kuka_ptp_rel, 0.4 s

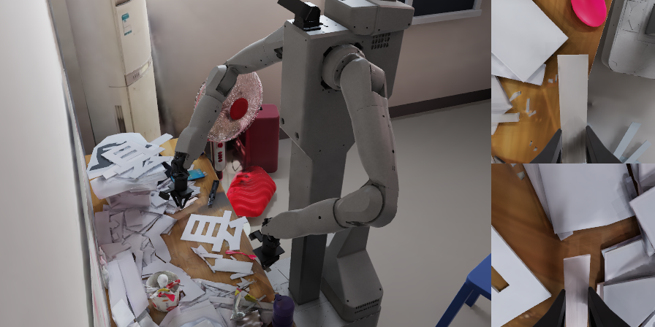R joints -42 -44 85 74 -83 -45 -17, 528 -248 54, 11 7 -99, 38 -92 -2, 18. L joints 33 57 -90 -99 17 41 19, 330 229 54, 5 -13 -99, -98 -20 -2, 19. Torso joints -94. Base. Head 0 60. Camera 899 1389 1411, -32 -76 -56, -92 39 0

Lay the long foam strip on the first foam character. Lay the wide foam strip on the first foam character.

R: PTP_REL {A1 -2.15, A2 1.45, A3 4.52, A4 0.94, A5 -3.11, A6 1.31, A7 -1.86}
R: GRIP(11.9)
L: PTP_REL {A1 -1.66, A2 -5.32, A3 3.35, A4 0.03, A5 4.45, A6 6.46, A7 -4.23}
L: GRIP(12.2)
